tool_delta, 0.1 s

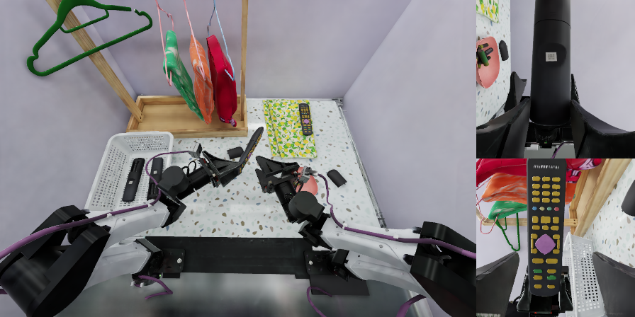R 77 516 250, -32 5 95, 7 100 -3, 83. L -4 504 238, 82 1 57, -3 -100 6, 47. Camera 703, 0 88 47, 100 0 0

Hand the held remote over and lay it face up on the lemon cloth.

R501483502505502505501 L500500500500500500454
